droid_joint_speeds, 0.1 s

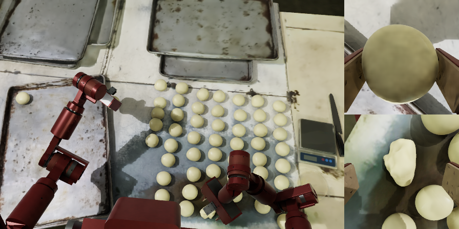R joints 146 -80 -129 -116 76 134 -44, 197 -186 75, -8 11 -99, 78 63 0, 73. L joints 27 97 -64 -55 -24 96 5, 600 257 67, 26 -18 -95, -55 -84 0, 53. Camera 22 -39 1114, 46 3 -89, 9 -100 2

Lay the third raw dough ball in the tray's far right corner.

[0.00, 0.00, 0.00, 0.00, 0.00, 0.00, 0.00, 0.01, -0.39, -0.04, -0.36, 0.96, 0.46, -0.45, -0.50, 0.32]
